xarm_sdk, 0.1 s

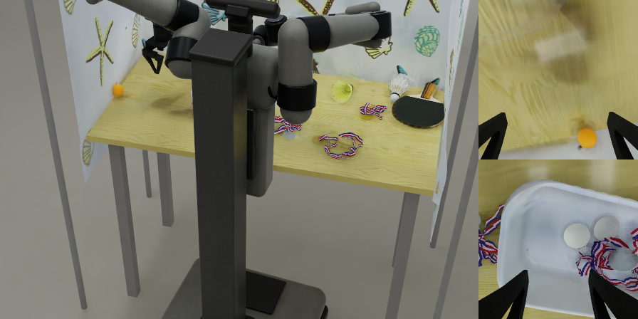R 297 68 107, 0 0 -100, 1 100 0, 54. L 319 353 134, 0 0 -100, -98 18 0, 89. Base. Camera -1504 -575 1332, 74 28 -61, 35 -94 0
right.set_servo_cartesian([297.2, 68.4, 107.2, 179.9, -0.3, 179.5])
right.set_gripper_position(506)
left.set_servo_cartesian([319.2, 353.3, 133.6, -179.9, 0.0, -100.4])
left.set_gripper_position(841)
base.move(0.0, 0.0, 0.0)

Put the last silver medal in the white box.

right.set_servo_cartesian([285.7, 16.9, 120.8, 180.1, 0.0, 190.1])
right.set_gripper_position(523)
left.set_servo_cartesian([319.2, 353.3, 133.6, -180.0, 0.0, -100.4])
base.move(-0.1, 0.2, 0.0)
